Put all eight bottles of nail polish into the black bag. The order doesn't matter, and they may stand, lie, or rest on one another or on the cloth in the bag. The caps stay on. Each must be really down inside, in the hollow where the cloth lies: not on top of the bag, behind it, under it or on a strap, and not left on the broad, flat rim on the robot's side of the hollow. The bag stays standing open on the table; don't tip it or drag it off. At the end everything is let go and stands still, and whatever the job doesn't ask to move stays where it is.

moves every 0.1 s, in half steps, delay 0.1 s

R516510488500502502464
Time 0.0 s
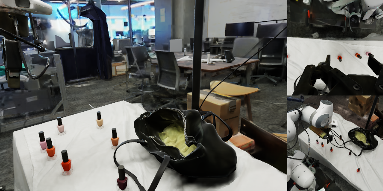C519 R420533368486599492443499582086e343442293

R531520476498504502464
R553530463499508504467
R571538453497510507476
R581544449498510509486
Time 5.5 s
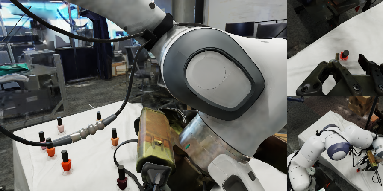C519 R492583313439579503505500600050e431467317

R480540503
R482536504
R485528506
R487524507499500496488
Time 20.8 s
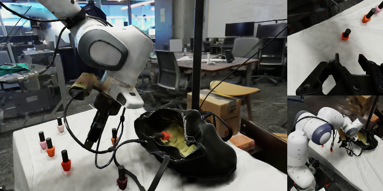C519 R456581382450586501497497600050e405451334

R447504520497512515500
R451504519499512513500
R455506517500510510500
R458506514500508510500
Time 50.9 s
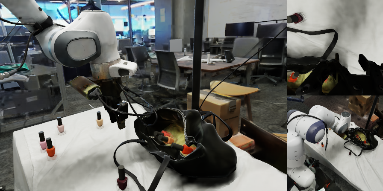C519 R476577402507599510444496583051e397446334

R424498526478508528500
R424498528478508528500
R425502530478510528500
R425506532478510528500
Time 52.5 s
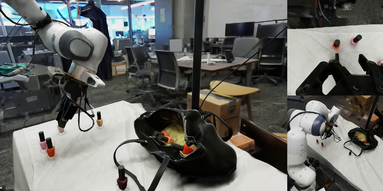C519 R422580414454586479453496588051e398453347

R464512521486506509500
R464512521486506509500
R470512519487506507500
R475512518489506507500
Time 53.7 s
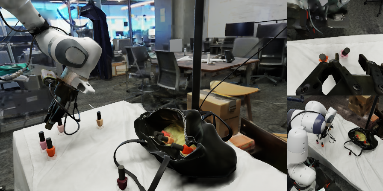C519 R409583418446580475455497589051e398456351

R500506508492504500500
R502506508492504500500
R502506508492504500500
R502506508492504500500
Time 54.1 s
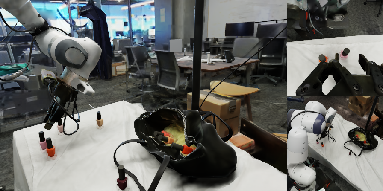C519 R409583418446580475455498589051e398456351

R503504505
R505504503
R504502499
R505500497
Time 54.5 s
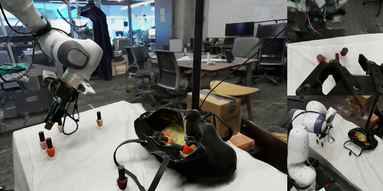C519 R408584419445579474457500590051e399457352

R503498495
R503498495
hold
hold
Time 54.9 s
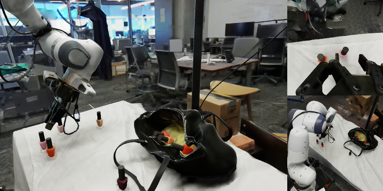C519 R409584419445579473457501590051e399458353

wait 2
R488512492
R481524488
R481526488
R479534488
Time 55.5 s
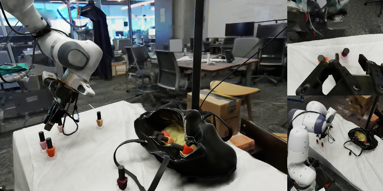C519 R408585418445579472456501590051e399458353

R482536492
R482536494
R485534495
R487528499506502499500
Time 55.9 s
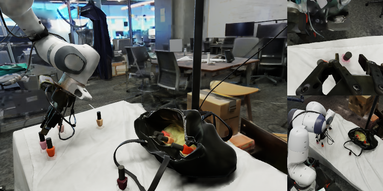C519 R405588416445578471455502590051e399458353

R490526500506502499488
R490526500506502499488
R488526501506502499490
R488526501506502499500
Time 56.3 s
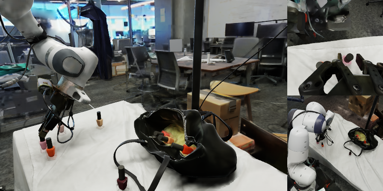C519 R404590415445578471455502589039e399458354

R490522502506502499500
R493518504506502499500
R495514505506502501500
R495514507506502501500
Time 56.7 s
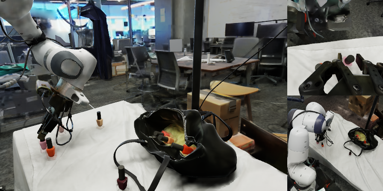C519 R403592414446579471455503589038e399458354

R495510505
R495506505
R497504503
hold
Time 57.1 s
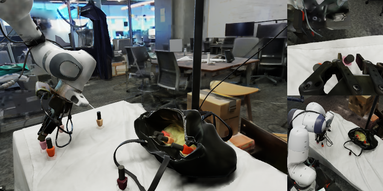C519 R402593415446579473456501590038e399458354

hold
hold
hold
R502500500500500500462
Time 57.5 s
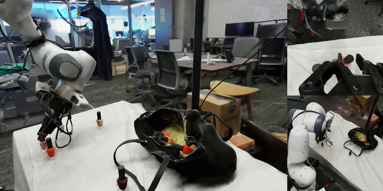C519 R402593415445579473456500590038e399458354

R502500500500500500462
R502500500500500500464
R502500500500500500474
R502500500500500500483
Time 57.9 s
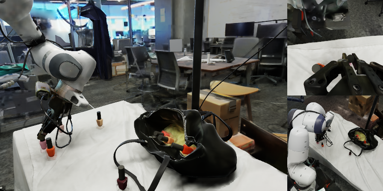C519 R402593415445579473456500590017e399458354

R502500500500500500483
R502500500500500500483
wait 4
R504480499
R506462499
R518430498501500494490
R530402495504498489490
R544388488505496485490
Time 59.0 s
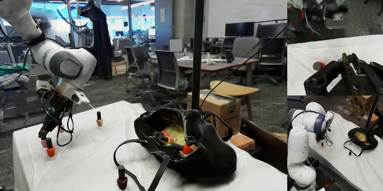C519 R404591416446580475456499590017e398457352

R555388479504496483490
R565402469503494479490
R571418459503494479490
R576434454503494477490
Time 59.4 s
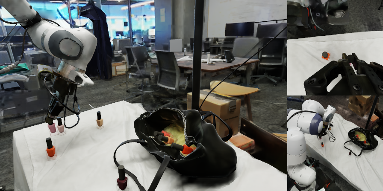C519 R413577417454586479455498589017e394451346

R577442451503492477490
R581452451504492474490
R583458452508492472490
R583464452509492469490
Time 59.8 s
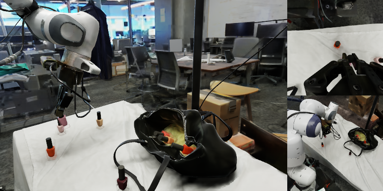C519 R425569413464591481453500589017e391447340

R583466450511490469490
R582470448511490467490
R584472448511490467490
R584474448511492467490
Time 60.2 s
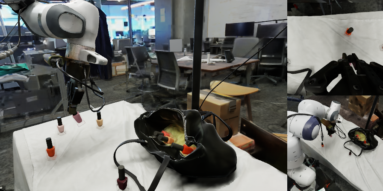C519 R439566408478597486451501587017e389444334

R584476448511492467490
R584478448511490467490
R583478450511490467490
R583480450511490467490
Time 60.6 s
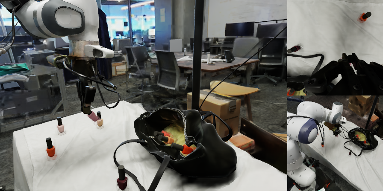C519 R453564402494599492449503586017e386441329

R581480451511490467490
R581482453509490469490
R581482453509490469490
R582484454509492469490
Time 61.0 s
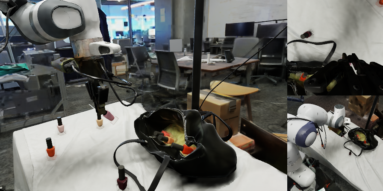C519 R467563396509600499447506585017e386440325

R584484456510492471490
R583486458510492473490
R583486460508490473490
R586490464506490474490
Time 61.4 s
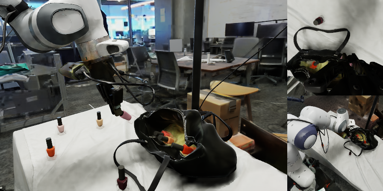C519 R480562390523597505446508584017e387440323

R584494471507492476490
R561498482504492483490
R555502487503492487490
R551502490502494489490
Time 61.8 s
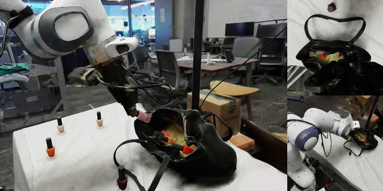C519 R492561385533594510445510583017e389441323

R552500492502494489490
R550498495500494490490
R545498500500494492490
R540498503501496494490
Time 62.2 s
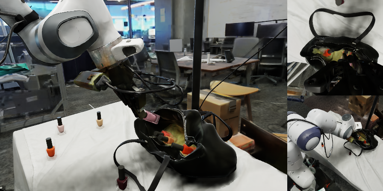C519 R497561383536593512445511583017e392442323

R536496504501496494490
R534496505499496494490
R532496505499496496490
R531498503
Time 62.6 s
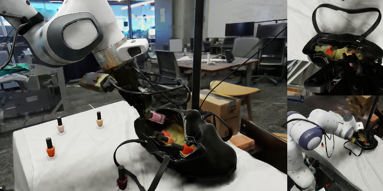C519 R501561382538592512445512582017e394442324

R530498503501496496490
R522498505
R516498509
R510496510
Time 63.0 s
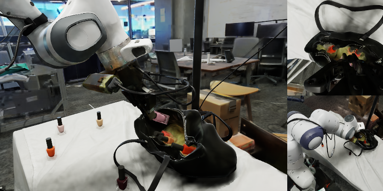C519 R504562381539591512444513582017e395443325

R510496510
R510494510
R508496508
R506498507
